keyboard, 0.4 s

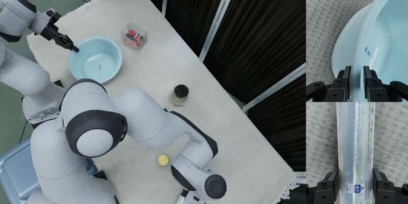R 185 1009 -49, 0 100 0, -84 0 54, 36. L -377 946 557, 67 68 -31, 62 -74 -28, 15. Camera 1039, 1 96 29, 100 -1 0

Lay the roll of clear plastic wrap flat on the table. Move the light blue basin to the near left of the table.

R> r6 z26 L> a4 r4 w1 z36
